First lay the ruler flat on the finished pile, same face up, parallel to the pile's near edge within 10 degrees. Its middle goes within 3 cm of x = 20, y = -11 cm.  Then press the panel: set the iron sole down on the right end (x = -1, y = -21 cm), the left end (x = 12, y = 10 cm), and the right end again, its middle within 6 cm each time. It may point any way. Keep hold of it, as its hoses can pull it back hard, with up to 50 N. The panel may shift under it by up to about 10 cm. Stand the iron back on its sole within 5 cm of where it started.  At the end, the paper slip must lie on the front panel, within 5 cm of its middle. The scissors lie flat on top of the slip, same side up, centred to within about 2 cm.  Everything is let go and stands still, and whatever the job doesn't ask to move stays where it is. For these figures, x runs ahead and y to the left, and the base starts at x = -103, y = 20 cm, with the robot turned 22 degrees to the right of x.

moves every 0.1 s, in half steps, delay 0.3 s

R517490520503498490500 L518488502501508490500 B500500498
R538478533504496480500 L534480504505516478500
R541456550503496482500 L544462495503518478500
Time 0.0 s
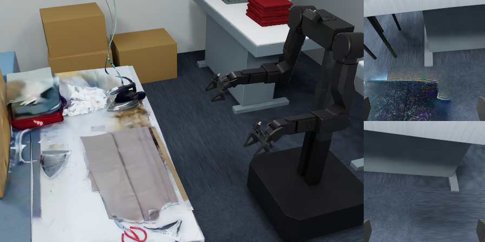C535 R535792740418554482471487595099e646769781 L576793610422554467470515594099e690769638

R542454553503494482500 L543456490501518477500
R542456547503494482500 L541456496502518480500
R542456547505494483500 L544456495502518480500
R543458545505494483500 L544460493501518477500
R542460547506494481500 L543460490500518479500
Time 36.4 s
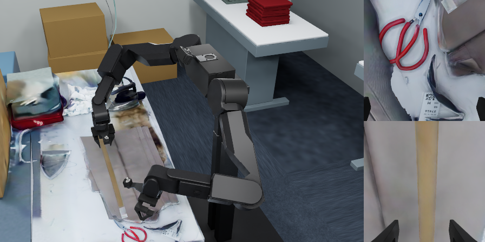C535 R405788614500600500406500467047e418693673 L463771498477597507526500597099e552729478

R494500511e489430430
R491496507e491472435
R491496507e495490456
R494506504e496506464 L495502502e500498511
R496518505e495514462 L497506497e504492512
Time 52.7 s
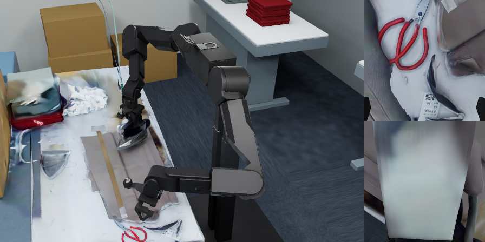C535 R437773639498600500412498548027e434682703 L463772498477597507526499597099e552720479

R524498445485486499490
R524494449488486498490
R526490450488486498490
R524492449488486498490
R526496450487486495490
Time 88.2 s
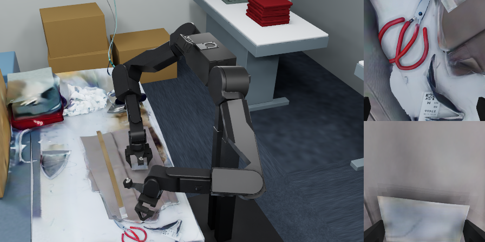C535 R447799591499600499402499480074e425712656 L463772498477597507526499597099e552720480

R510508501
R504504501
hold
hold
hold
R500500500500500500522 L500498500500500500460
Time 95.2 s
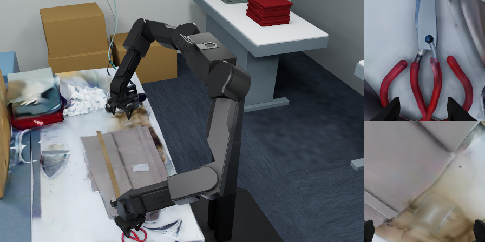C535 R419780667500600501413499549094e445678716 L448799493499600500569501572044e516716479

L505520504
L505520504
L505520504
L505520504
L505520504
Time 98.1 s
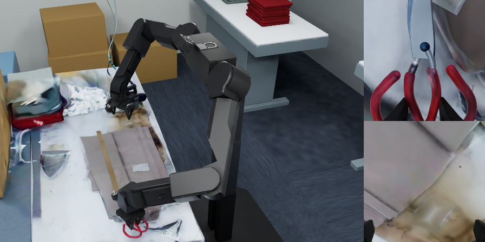C535 R419780667500600501413499549094e445678716 L450793497502600500569498572028e518716478

L493488495
L496492494
L495494496
L496496499
L498496499
hold
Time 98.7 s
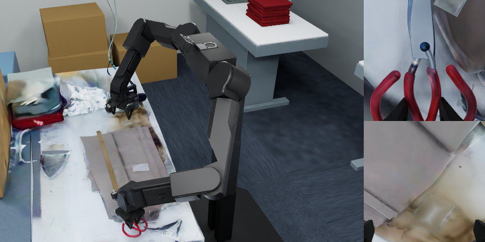C535 R419780667500600501413499549094e445678716 L450792497501600500569499572028e518715478

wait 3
L503500529
L504500554500502500490
L506502583504508499490
L510508595505508498490
L507506598504508499490
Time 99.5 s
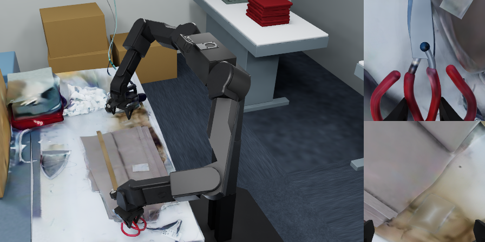C535 R419780667500600501413499549094e445678716 L449791498500600498568501573028e518716478

L508506596504510499490e482514515
L511508593504510499490e478510513
L512506589503510497490
L504498591504508499490
L507500594504510499490
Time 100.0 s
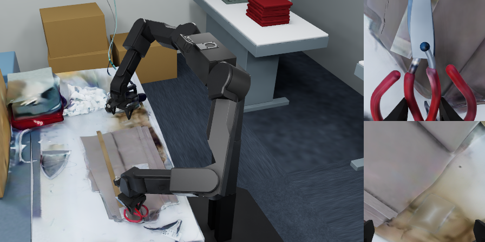C535 R419780667500600501413499549094e445678716 L450791515500600499570501571028e517720482

L514506592503510499490e470514523
L516510591503508499490e467510522
L511504587501510498490
L500496589504510501490
L501496592504510501490
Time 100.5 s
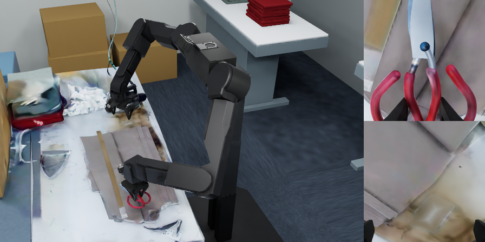C535 R419780667500600501413499549094e445678716 L452791533500600499572500569028e512724486

L511502589503508499490e457508531
L513504588503508499490e453504530
L513500583501512498490
L503494586502508501490
L507498587502508501490
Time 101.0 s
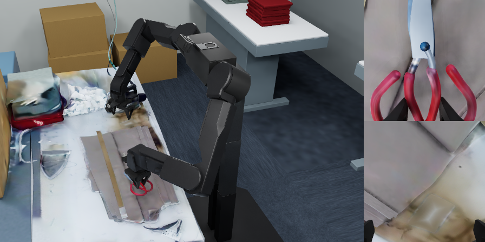C535 R419780667500600501413499549094e445678716 L453791551500600500574500567028e505727493

L512502589503508499490e447502542
L518506587503508499490e442494543
L512508579498512499490
L503510573502508501490
L507516551
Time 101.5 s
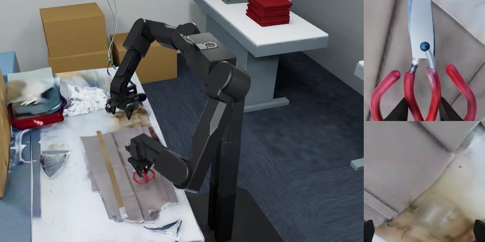C535 R419780667500600501413499549094e445678716 L454791568501600500576500565028e496730502

L508526531e467490526
L511536523e464486523
L505530521494504498490
L497520526
L503520522
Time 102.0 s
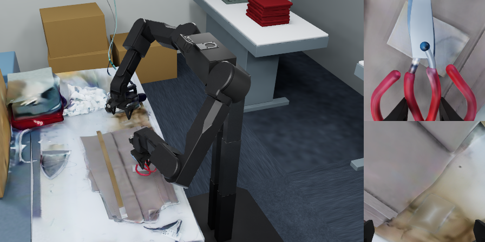C535 R419780667500600501413499549094e445678716 L455792581500600502579499562028e488730509

L506524513e474488518
L507524509e473484516
L501518503494504498490
L494516504
L500520506
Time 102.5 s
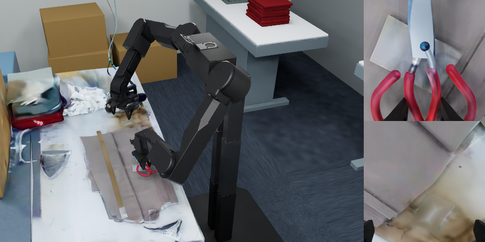C535 R419780667500600501413499549094e445678716 L456797585500600502579498562028e484729513

L502518505e483490513
L504514506e483490511
L499504504
L497502503
L499504504
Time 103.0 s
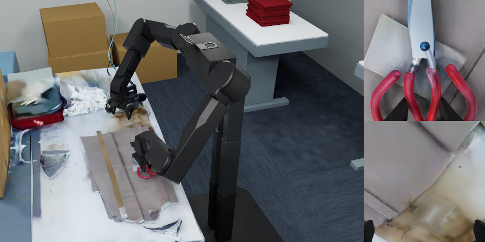C535 R419780667500600501413499549094e445678716 L456799585501600502579498562028e481727514

L498504506
L499502504
hold
hold
hold
L500502500499500502517
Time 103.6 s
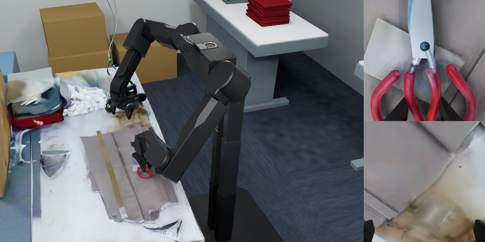C535 R419780667500600501413499549094e445678716 L456800585501600501579499561028e480726515

L500500500499500502517
L502500501500500500515
hold
hold
hold
hold
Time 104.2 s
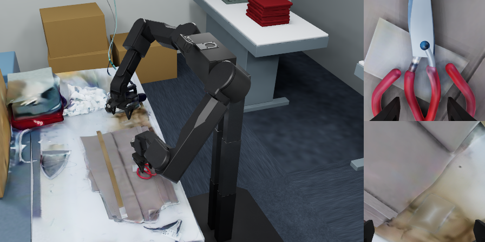C535 R419780667500600501413499549094e445678716 L455800585500600501579500561044e480726515

L504472501
L504442501
L502428494
L501432479e484450460
L513452452e494446445
L519462437
L533472431
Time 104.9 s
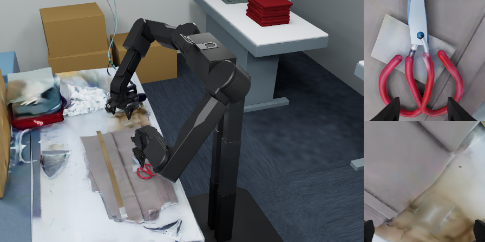C535 R419780667500600501413499549094e445678716 L456792585500600500579500562044e479723512

L535476432
L530474434e520448437
L526470433e517440440
L514476456
L519482464
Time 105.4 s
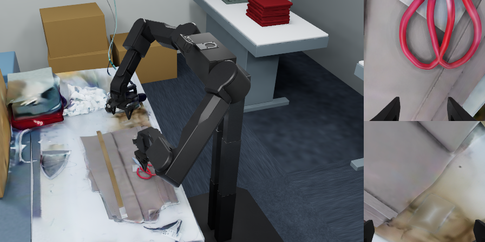C535 R419780667500600501413499549094e445678716 L461785570500600500578500562044e482714499

L524484468
L526482456
L514486467e507464475
L511486483e499466485
L508484484
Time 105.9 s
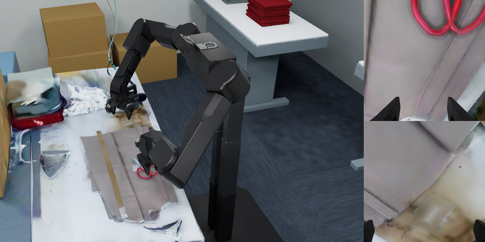C535 R419780667500600501413499549094e445678716 L464781559499600500579501561044e486706490

L512486483
L514490478
L511490481
L510488484
L510488484e505476487
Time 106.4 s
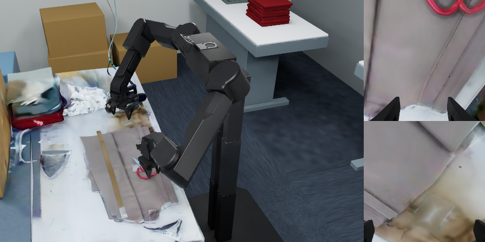C535 R419780667500600501413499549094e445678716 L466779554499600500579501562044e488701485

L510490484e502476488
L507490488
L506494494
L507494498
L506494500
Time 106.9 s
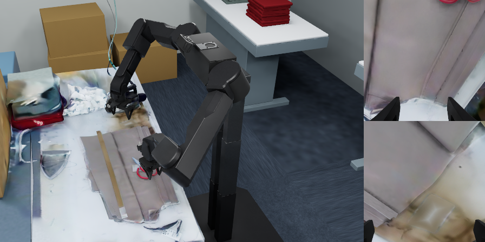C535 R419780667500600501413499549094e445678716 L467778550499600500579501561044e489698483

L506494500
L506494500
L503496497
L501496496
hold
hold
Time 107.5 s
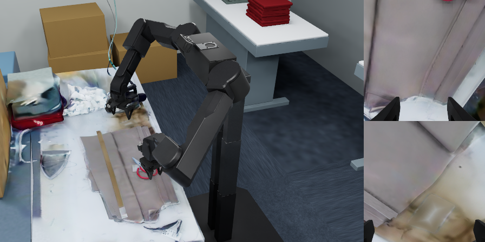C535 R419780667500600501413499549094e445678716 L468778550500600500579500561044e489697483

hold
hold
hold
hold
hold
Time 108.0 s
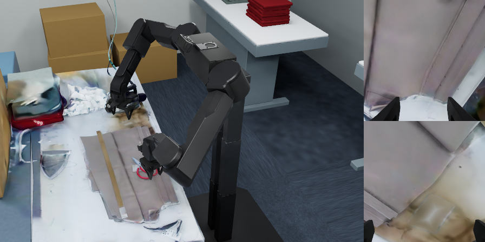C535 R419780667500600501413499549094e445678716 L468778550500600500579500562044e490697482

hold
hold
hold
hold
hold
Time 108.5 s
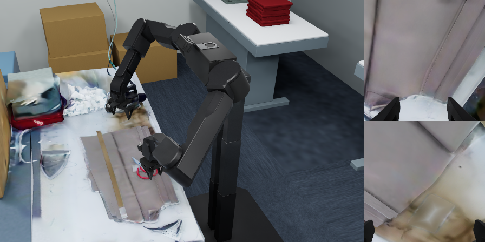C535 R419780667500600501413499549094e445678716 L468778550500600500579500562044e490697482

hold
hold
hold
hold
hold
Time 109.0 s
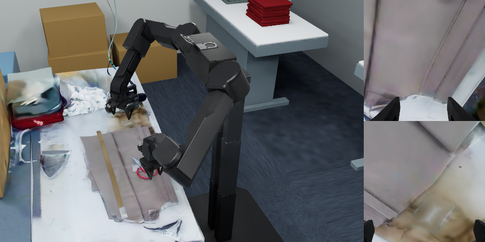C535 R419780667500600501413499549094e445678716 L468778550500600500579500562044e490697482

done
